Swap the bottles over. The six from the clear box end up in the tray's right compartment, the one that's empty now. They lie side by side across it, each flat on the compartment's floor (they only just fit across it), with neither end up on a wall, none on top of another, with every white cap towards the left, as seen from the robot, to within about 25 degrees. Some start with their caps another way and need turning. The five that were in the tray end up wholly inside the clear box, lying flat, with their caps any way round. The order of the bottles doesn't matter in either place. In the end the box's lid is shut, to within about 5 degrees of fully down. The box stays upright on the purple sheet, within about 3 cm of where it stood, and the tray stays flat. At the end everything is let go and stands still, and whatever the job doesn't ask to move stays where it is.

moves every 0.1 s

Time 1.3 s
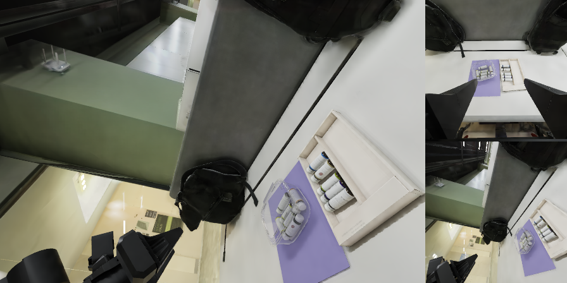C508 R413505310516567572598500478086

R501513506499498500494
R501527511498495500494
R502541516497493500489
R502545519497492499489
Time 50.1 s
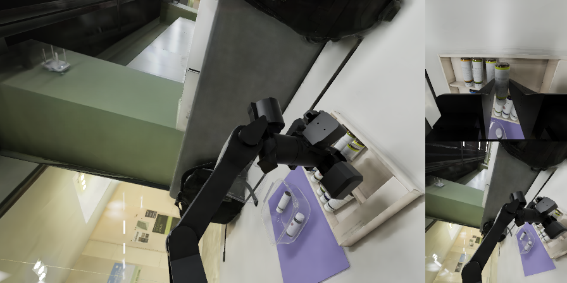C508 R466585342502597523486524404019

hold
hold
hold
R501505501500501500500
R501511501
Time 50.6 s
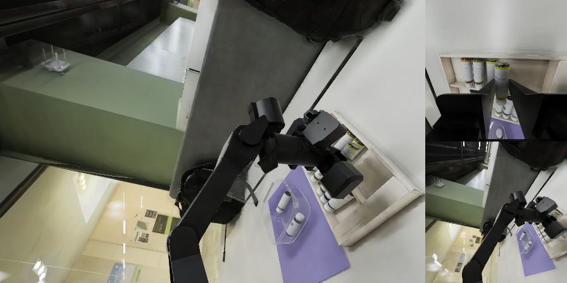C508 R466586342502597524486524404019

R501512500
R500511500
R501505500
R500502500
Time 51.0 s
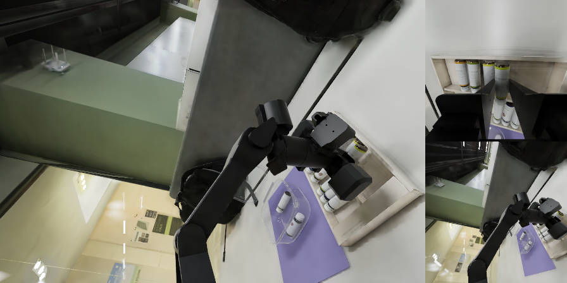C508 R466589342502597524486524404019

hold
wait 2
R500507501
R500514501
R500512500500501499514
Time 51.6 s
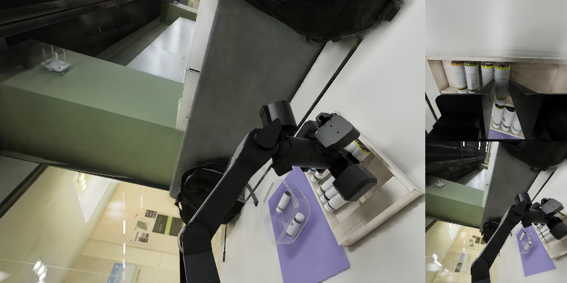C508 R466592342502597524486524404021

R499505499499500499510
R500499500500500500506
R500499500500500500495
hold
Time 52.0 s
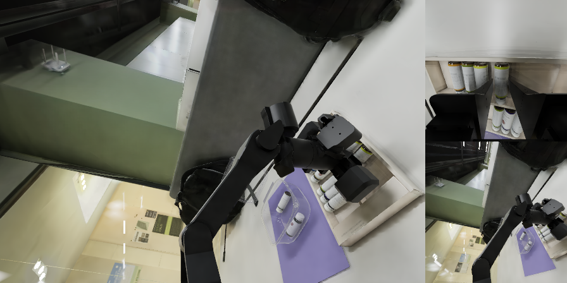C508 R466593342503597523485524404027

hold
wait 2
R500496500
R500493500
R499486500
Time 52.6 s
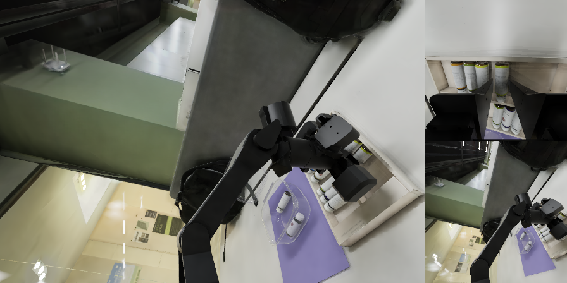C508 R466591342503597523485524404027

R500482500
R484478505501499500500
R467475511502497500500
R449475519503495500500
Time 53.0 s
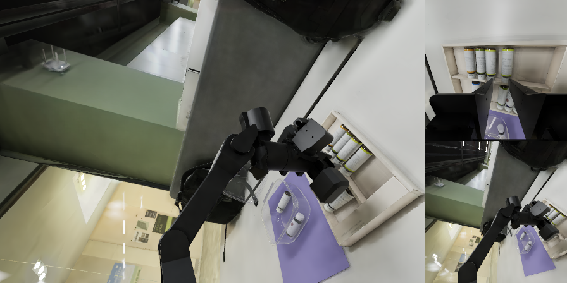C508 R458582346503597525488525404027

R443476523504494499500
R438480526505494499500
R435483528505494500500
R435489528505494500500
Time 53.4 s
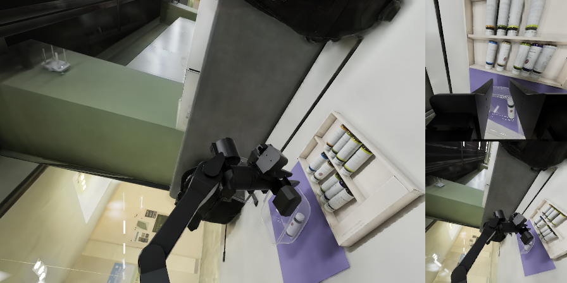C508 R433574357501595532497532405027

R435493529506494499500
R437502528506494499500
R439506528507495500500
R451511522506496500500
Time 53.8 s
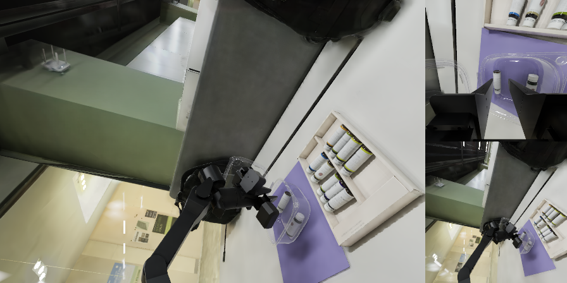C508 R411575368500592539504539408027

R460513518505497500500
R478510510
R489505505
R498501502
